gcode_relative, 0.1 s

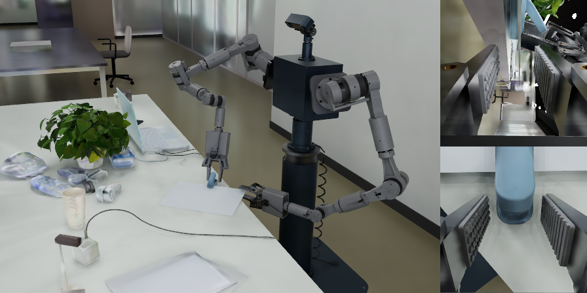R 334 -51 31, 18 23 -96, 78 -62 0, 41. L 253 73 10, 53 -85 1, 3 3 100, 28. Camera 940 1676 840, -32 -88 -34, -94 34 0

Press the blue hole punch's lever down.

T1 G91 G1 X-1.2 Y-2.5 Z8.9 A-5.2 B3.7 C-0.1 S42.3
T2 G91 G1 X0.0 Y0.0 Z0.0 A0.0 B0.0 C0.0 S29.6
